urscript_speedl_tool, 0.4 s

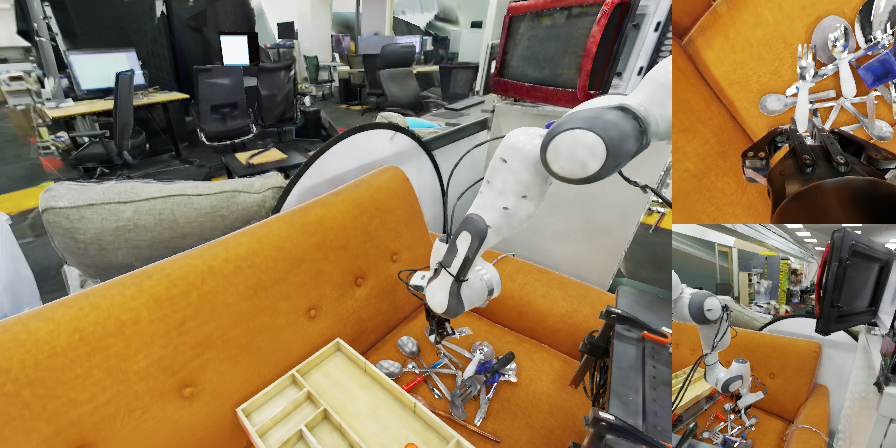R 267 786 693, -1 100 1, 24 1 -97, 24. Camera 848, -2 49 87, 100 3 0

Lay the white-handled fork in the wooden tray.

speedl(in_tool([-0.001, 0.001, 0.003, 0.00, 0.00, 0.00]), a=5)
rq_move(255)
